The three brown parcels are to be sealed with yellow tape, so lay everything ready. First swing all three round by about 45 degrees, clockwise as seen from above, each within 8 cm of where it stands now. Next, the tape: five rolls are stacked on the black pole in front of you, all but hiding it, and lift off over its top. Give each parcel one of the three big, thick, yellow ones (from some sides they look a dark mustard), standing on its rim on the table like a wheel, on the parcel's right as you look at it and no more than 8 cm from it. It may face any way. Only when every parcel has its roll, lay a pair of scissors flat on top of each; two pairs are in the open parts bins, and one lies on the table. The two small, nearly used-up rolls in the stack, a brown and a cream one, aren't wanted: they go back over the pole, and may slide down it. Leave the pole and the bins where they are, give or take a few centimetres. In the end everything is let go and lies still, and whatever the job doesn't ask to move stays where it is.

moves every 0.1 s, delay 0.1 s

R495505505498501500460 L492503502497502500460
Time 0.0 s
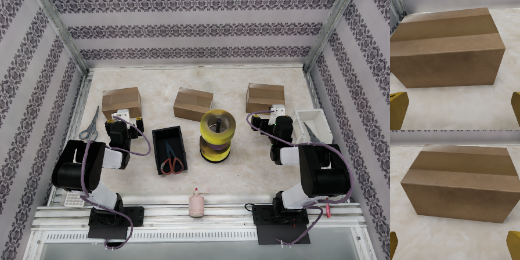C559 R574714400501539592600499499093 L423718399485536592599507513093

R489510509496503501460 L485507503495505500460
R485514514495504501460 L478509505493507500460
R485510519495506501460 L478508507493509500460
R489507521497507501460 L482507510493511500460
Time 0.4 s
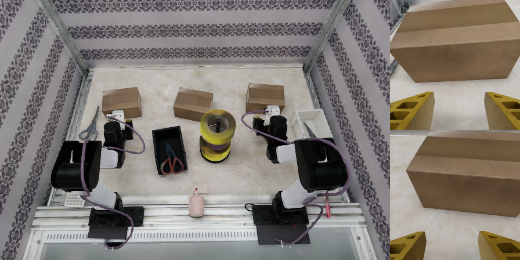C559 R570719401500545589600500500034 L417721398486541590599507512034

R490507520497508501476 L484507512494512499476
R490510518496509500494 L485510511494513499494
R489512518495509500500 L484511509494513498500
R488511519496509500500 L484510509495513497500
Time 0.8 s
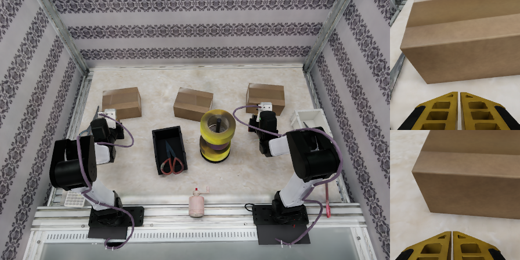C559 R565723406503549587600500496000 L409723400493547588600506505000

R489512518496509499500 L484508509496513497500
R494509524497509499500 L485508512497513496500
R498506530498509499500 L485508513497513496500
R500501538499513499500 L489506523498512497500
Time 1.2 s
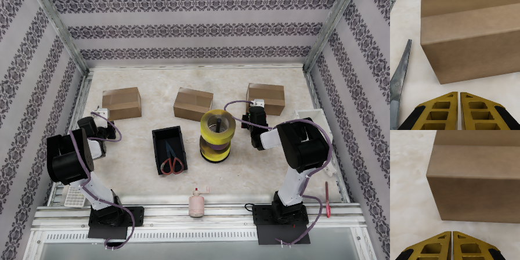C559 R560727412508553584600499491000 L402727402502552586600502497000

R498500541499516499500 L493502531499510498500
R499500542499520499500 L494500539500510499500
R502501541499522499500 L492500541500510499500
R508502540499524499500 L493501543499510500500
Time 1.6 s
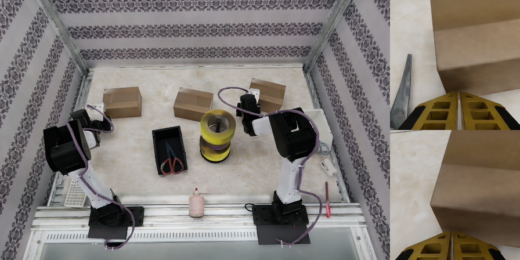C559 R558727427518553583598500479000 L398728412509552585599500489000

R513504538498525499500 L493501543499510500500
R518505536498525498500 L497502542499510499500
R521506532497524498500 L501503542499510499500
R524507525497522497500 L507504538498509499500
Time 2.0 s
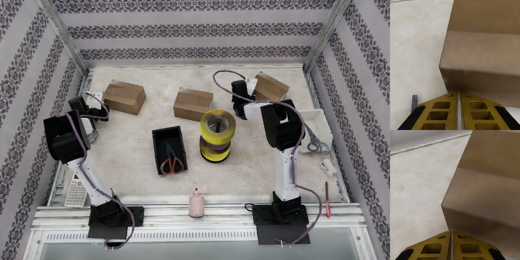C559 R558726442533552579592502460000 L394727426515552584598500482000

R524507520496520497500 L510504534498509499500
R516501506496516497500 L510501521498508499500
R508495496496513497500 L507497511498508499500
R499487479496510498500 L502489492498506498500
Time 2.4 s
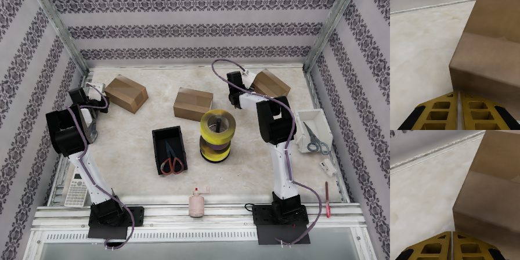C559 R560726449543553573585502448000 L394727436519552583597501478000

R492478470497507499500 L498480481498505498500
R492470462498503502500 L509475473496504498500
R497460457500501504500 L518469469495503499500
R505455457502501507500 L529469470494503499500
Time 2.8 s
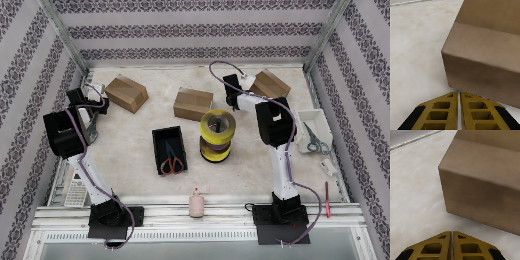C559 R558726441546558568583499445000 L395724431522556580597497475000

R505464472503501506500 L524480478495502499500
R504472471501500507500 L530488478493502498500
R504478467499499507500 L532493475491500498500
R505478458497498508500 L536491471489499498500
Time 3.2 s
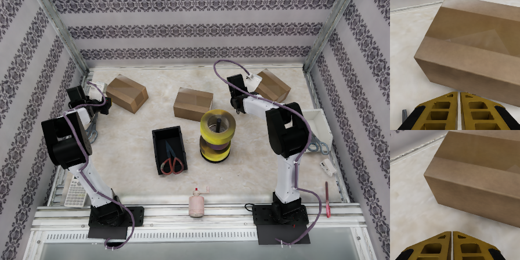C559 R559716431542559569583505445000 L402717424525558577596496472000

R503476470499499507500 L527488478492499499500
R503473471500499508500 L527488481493498500500
R503476466499498509500 L529493479492497500500
R505479456497498509500 L536496474490497500500
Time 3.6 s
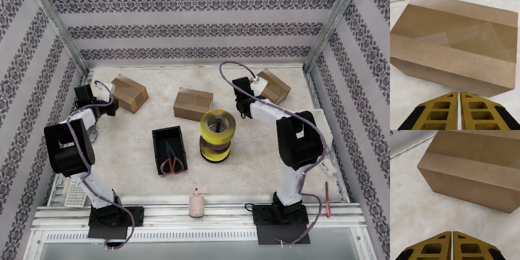C559 R560710421536562569584510447000 L412714419526563573596494471000

R503481467498498507500 L529495480492497500500
R502479468498498507500 L527495483493496500500
R503482464497498508500 L528498483492495501500
R505482455496498508500 L535500480491495501500
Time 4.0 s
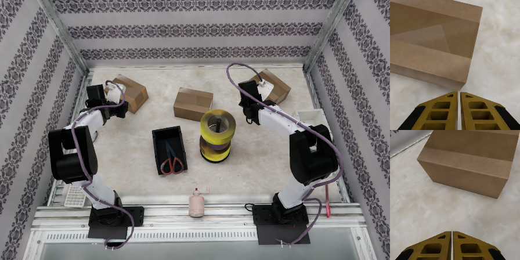C559 R560704411529565570585517449000 L424712414527568569595492471000

R504483465497499507500 L529499483493496501500
R504483465497499507500 L526499485494495502500
R505486462496498508500 L526501486493494503500
R506485454495498508500 L532502484493494503500
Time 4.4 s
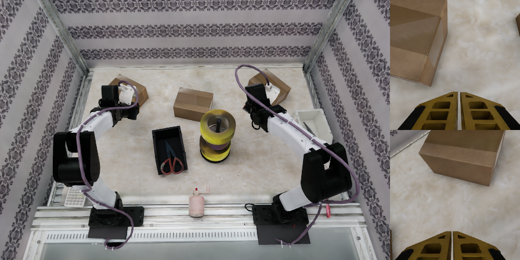C559 R561698401522568570584523451000 L435713410526572564595491471000

R506486464496499507500 L526500487494496502500
R506486464496499507500 L525499490496495503500
R507490461494498507500 L525499493496494503500
R507488453494498508500 L533500495496494504500
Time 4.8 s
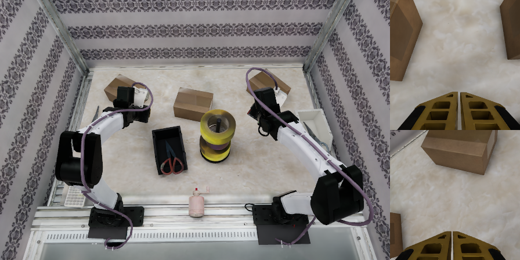C559 R562692392515570570584529453000 L447715406524577559596492472000

R506489463495499506500 L526498498497495503500
R505490462495499507500 L524501504498494504500
R506492459493498507500 L525507507498494505500
R506488455494498508500 L529512507497494506500
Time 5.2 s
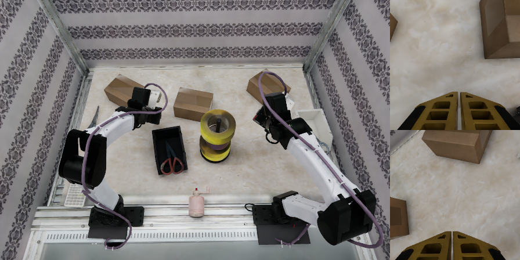C559 R563687381509572569582533454000 L458716404522579557596493472000

R505488462495499507500 L527509504498496504500
R504490467495499506500 L520506506499495504500
R503492472495499506500 L514503508499494504500
R503488474497499506500 L514503509499494504500
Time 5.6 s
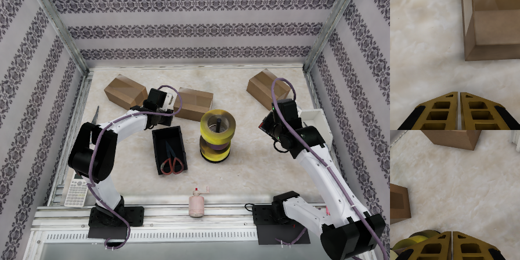C559 R565684371503575566581537454000 L468720404520581555596496472000

R502484477499499505500 L515504506499495504500
R501483481500499505500 L511504504499496504500
R501485484500499504500 L508504504499496503500
R502487486500500504500 L506503505500496503500
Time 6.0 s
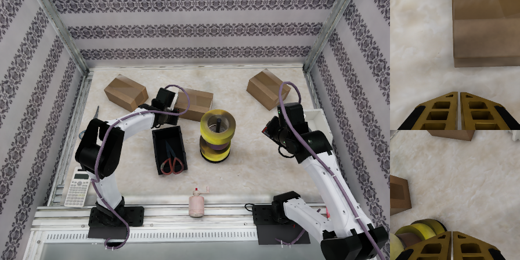C559 R565683366499577564580539454000 L473721405517582555596497474000

R502487486500500503500 L506502505500496503500
R501486487501500503500 L507502505500497503500
R501485487501500503500 L507502505500497503500
R501487490502500503500 L505501505500497503500
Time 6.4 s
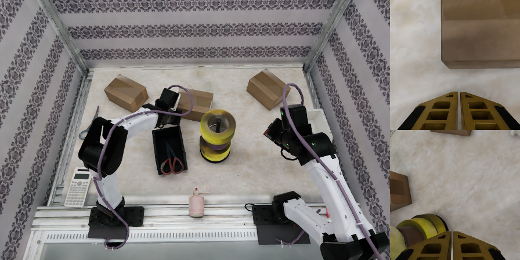C559 R565682363497578563580539454000 L475722405516582554597498474000

R501488492502500503500 L502500504500497503500
R502489494 L500500504500497503500
R501490495 L499499504500497503500
R501490496 L499499504500498502500
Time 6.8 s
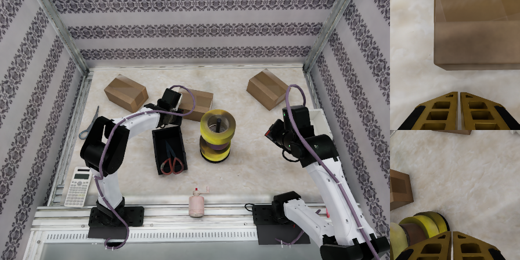C559 R565681362496578563579541454000 L476723405516582554597498475000

R501490496 L500499504500498502500
R501491497 L500500503
R501494498
R500498499
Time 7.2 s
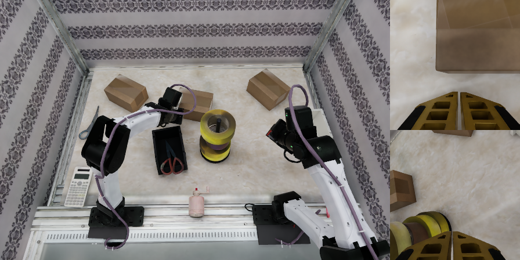C559 R566679361495577564579542455000 L476722406514583555597500476000

hold
hold
hold
hold
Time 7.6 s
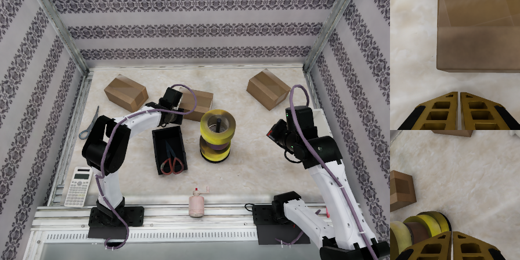C559 R566678360496577564579542455000 L476722406513583554597500477000

L502505510500502500500
L504510519500505500500
L503510530500512500500
L500505535500519499500
L498499541501524498500
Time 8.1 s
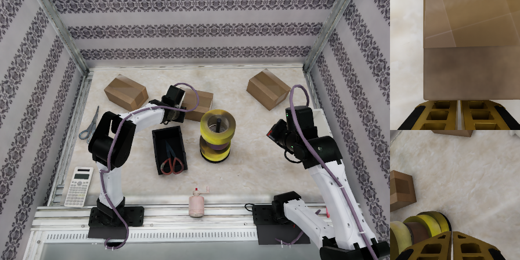C559 R566678360496577564579542455000 L478726412514584553596501472000

L500495542501527498500
L507497538500530499500
L512500533499532499500
L516502529498533499500
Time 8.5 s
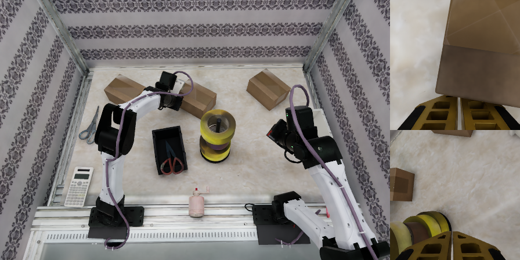C559 R566678360496577564579542455000 L477724427524583551589502454000

L517504527498533498500
L518505521497531498500
L517505515496529498500
L508502502495523498500
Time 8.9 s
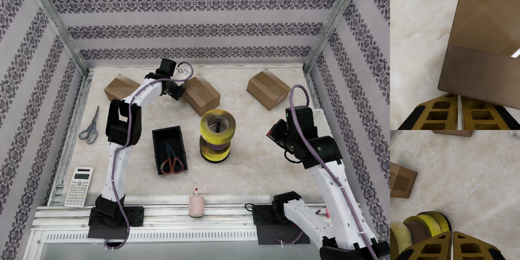C559 R566678360496577564579542455000 L482724441537582544574503433000

L498497493495519498500
L485488480494512497500
L478478476494506496500
L485467467490499494500
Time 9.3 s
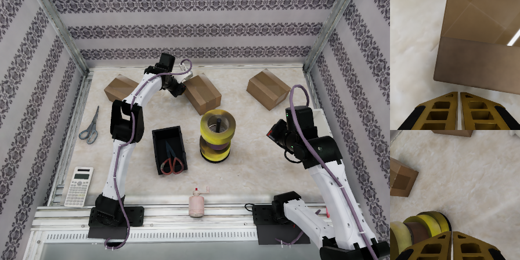C559 R566678360496577564579542455000 L482724441542583536564501423000

L496449459488493491500
L510435456488489488500
L514435452486485486500
L520443447483484486500
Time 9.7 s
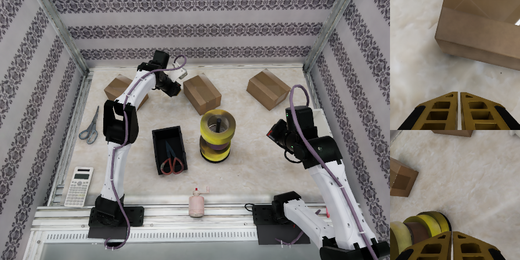C559 R566678360496577564578542455000 L478714433541585532571492430000

L521452443480484487500
L520458442478483488500
L518460440478482488500
L517460439478481489500
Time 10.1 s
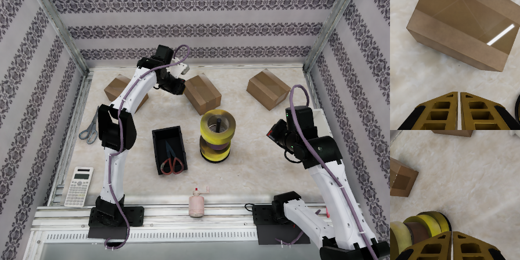C559 R566678360496577564578542455000 L484700421543586527580477445000

L516459438479480490500
L516461441480481491500
L514466442480482492500
L509474451483485493500
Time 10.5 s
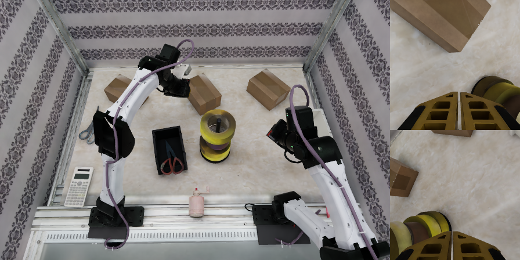C559 R566678360496577564578542455000 L491689406544587522587464465000

L508475453483485494500
L508474452483485494500
L508475455485487494500
L509471453486487494500
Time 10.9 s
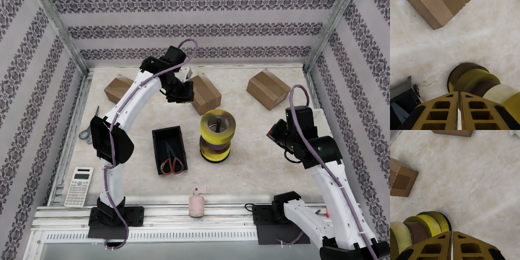C559 R566678360496577564578542455000 L494684396544588516590458485000

L509467452486486493500
L507470456487487494500
L508473454486487494500
L508476455486486494500
